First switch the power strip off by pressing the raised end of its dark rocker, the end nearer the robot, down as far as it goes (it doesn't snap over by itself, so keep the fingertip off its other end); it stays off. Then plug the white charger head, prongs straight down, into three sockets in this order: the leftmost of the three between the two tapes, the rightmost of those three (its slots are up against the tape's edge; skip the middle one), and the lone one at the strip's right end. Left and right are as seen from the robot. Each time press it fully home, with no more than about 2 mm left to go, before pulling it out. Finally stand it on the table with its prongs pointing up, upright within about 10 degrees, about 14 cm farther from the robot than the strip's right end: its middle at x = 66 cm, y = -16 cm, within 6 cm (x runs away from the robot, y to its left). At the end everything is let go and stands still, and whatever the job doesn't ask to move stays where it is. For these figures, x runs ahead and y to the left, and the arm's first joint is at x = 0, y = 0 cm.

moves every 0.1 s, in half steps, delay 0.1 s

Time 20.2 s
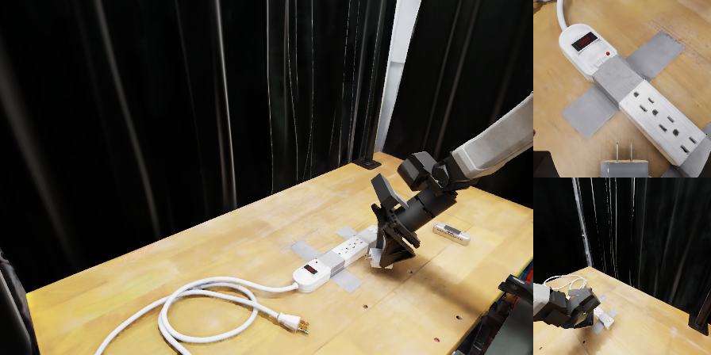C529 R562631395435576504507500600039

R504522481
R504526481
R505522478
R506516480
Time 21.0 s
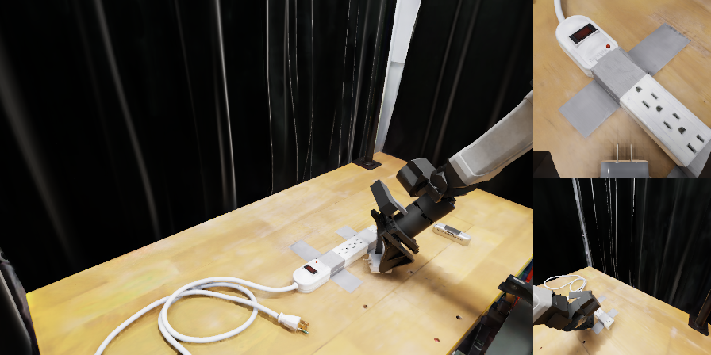C529 R562634394435576504507501600039

R503504485
R501500494
R500496498
R500496498
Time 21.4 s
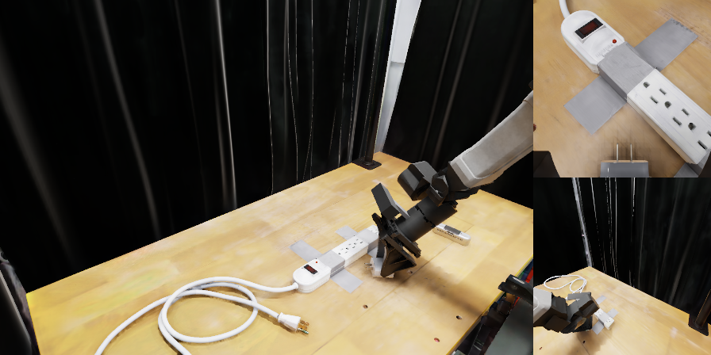C529 R563635393435576503506502600039

R500494500500500500536
R500490500500500500536
R500480502500500500527
R500470502502500500505
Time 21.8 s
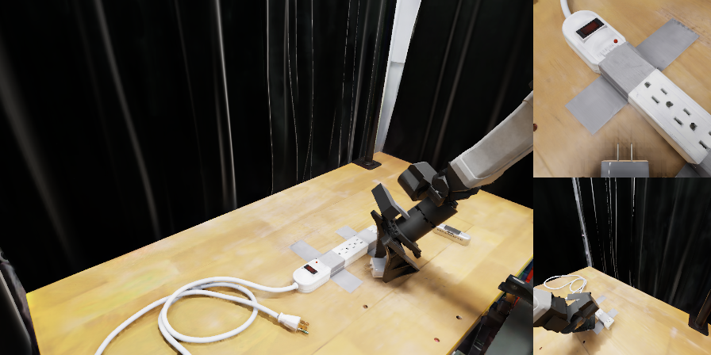C529 R563635392435576502506502600072

R499450506
R496428511
R501418516510500516500
R509420521511502530500
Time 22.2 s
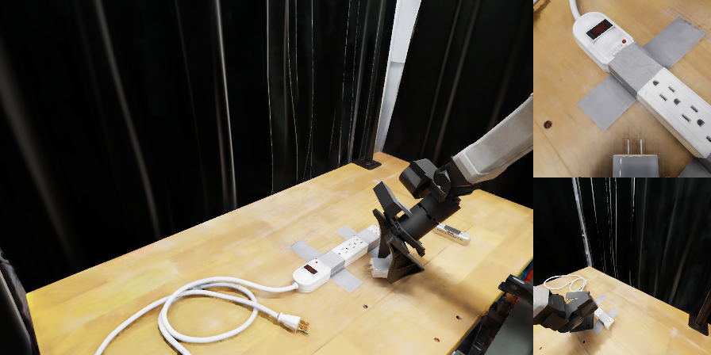C529 R564631390436577500506505600074

R521438514509502541500
R530454506506500546500
R528462498504498548500
R526462496507496550500
